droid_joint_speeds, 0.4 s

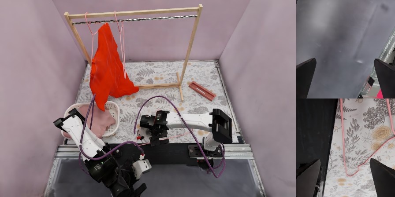R joints 76 95 71 -63 -3 -27, 75 -43 96, -2 5 -100, 98 22 -1, 80. L joints -138 68 64 -59 -23 -75, -179 97 189, -3 -58 -82, -84 -43 34, 93. Camera -190 25 961, 51 2 -86, 0 -100 -2

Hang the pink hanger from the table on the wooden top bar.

[0.02, 0.07, -0.31, 0.36, 0.00, -0.01, 0.73, 0.00, 0.00, 0.00, 0.00, 0.00, 0.00, 0.00]
